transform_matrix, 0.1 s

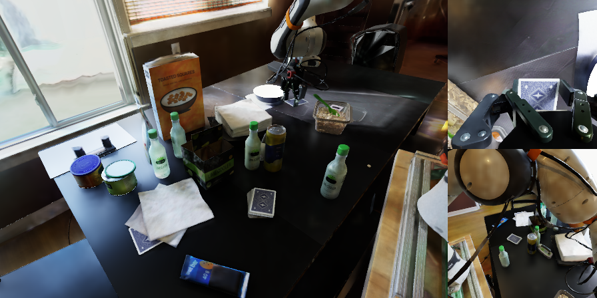R 538 -447 48, 1 1 -100, 87 -48 0, 61. Camera 202 507 517, 48 -64 -59, -81 -58 -4
matrix: 0.484 0.875 0.008 0.538 0.875 -0.484 0.008 -0.447 0.011 0.003 -1.000 0.048; gripper: 0.061

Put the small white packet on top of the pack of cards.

matrix: 0.506 0.862 0.001 0.531 0.862 -0.506 0.004 -0.432 0.004 -0.002 -1.000 0.107; gripper: 0.041
